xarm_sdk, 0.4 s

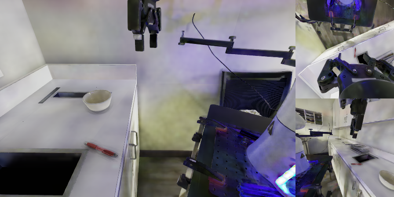R 390 10 318, -8 11 -99, -4 99 11, 88. Camera 213 370 412, 37 -76 -53, -90 -44 0
arm.set_servo_cartesian([389.8, 10.0, 318.0, 173.6, -4.2, -177.0])
arm.set_gripper_position(850)

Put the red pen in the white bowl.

arm.set_servo_cartesian([445.2, 90.6, 218.1, 176.9, -2.0, -177.8])
